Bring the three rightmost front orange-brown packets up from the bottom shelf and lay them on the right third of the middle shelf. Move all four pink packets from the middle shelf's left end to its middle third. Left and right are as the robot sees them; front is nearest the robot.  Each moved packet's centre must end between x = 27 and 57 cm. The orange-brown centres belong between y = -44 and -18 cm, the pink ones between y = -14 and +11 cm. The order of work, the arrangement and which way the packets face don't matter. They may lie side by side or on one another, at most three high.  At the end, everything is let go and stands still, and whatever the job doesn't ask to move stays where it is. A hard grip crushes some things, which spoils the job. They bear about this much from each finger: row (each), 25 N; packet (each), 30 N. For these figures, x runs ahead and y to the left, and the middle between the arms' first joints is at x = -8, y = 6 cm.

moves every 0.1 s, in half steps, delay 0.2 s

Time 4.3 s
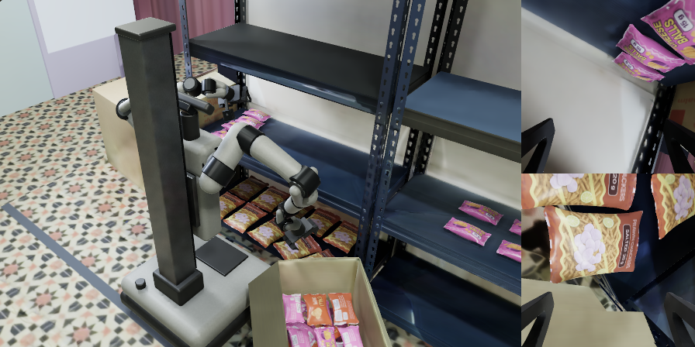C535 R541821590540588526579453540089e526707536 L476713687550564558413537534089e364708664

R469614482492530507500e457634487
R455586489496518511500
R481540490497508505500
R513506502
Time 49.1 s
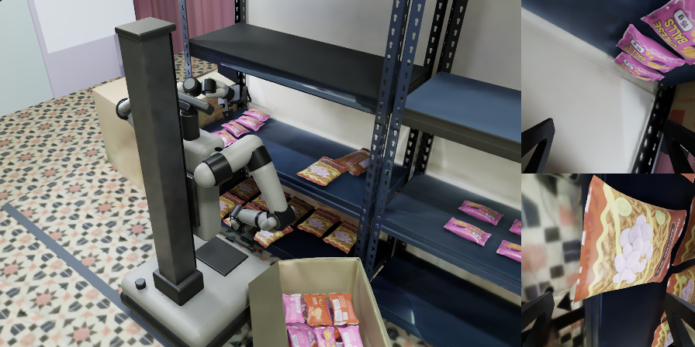C535 R494845629535582546549442565089e511757553 L476713687550564558413537534089e364708664

R514536531512496492500e466534498
R515524532519498489500e458538489
R503520521522498486500
R500514518525498483500
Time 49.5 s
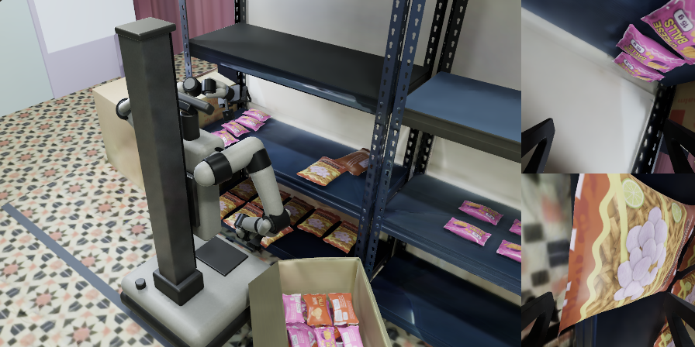C535 R501855633539577551544436563089e506762555 L476713687550564558413537534089e364708664

R506504522524500485500
R506500522521500487500e458528489
R500498516513498494484e466522482
R489504502503498500484
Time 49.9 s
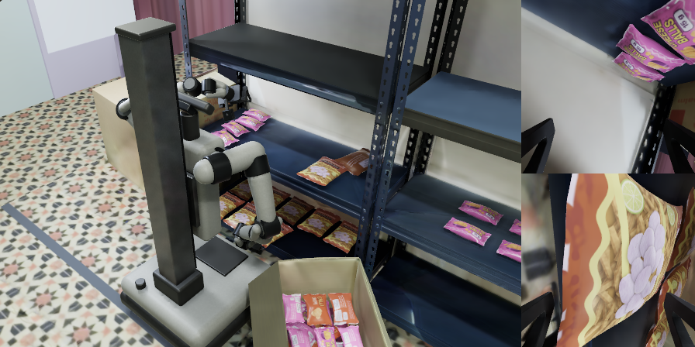C535 R502858635546566560537425554089e499767554 L476713687550564558413537534089e364708664

R482502500500498503477
R494496505503498500486
R497494505503498500478e480510480
R498494507502498499486e475512474
